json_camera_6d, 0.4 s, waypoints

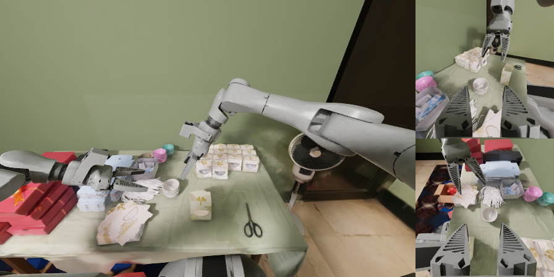R -101 131 627, -50 77 40, 0 -46 89, 95. L -269 172 593, 76 28 59, 46 41 -79, 102. Base. Camera 599, 0 -89 -46
{"right": {"position": [-0.101, 0.131, 0.627], "rotation": [-0.867, -0.443, -0.228, 0.001, -0.459, 0.888], "gripper": 0.095}, "left": {"position": [-0.269, 0.172, 0.593], "rotation": [0.458, -0.870, -0.182, 0.464, 0.409, -0.786], "gripper": 0.102}, "base": [0.000, 0.000, 0.000]}

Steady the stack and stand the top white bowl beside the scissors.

{"right": {"position": [-0.102, 0.131, 0.627], "rotation": [-0.867, -0.444, -0.228, 0.001, -0.459, 0.888], "gripper": 0.095}, "left": {"position": [-0.269, 0.172, 0.593], "rotation": [0.458, -0.869, -0.185, 0.464, 0.411, -0.785], "gripper": 0.102}, "base": [0.017, 0.001, 0.001]}
